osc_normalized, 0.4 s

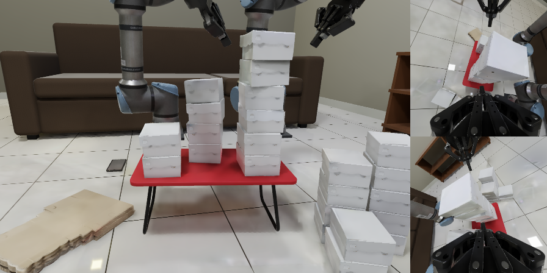R 485 -77 612, -29 57 -77, 87 -19 -46, 0. L 485 169 615, -20 -47 -86, -94 -16 31, 1. Camera 1203 -216 569, -95 12 -28, 12 99 1

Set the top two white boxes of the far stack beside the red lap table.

[0.022, 0.051, -0.006, 0.022, 0.010, 0.074, 1.00, 0.027, -0.029, -0.006, -0.015, 0.014, -0.076, 0.99]
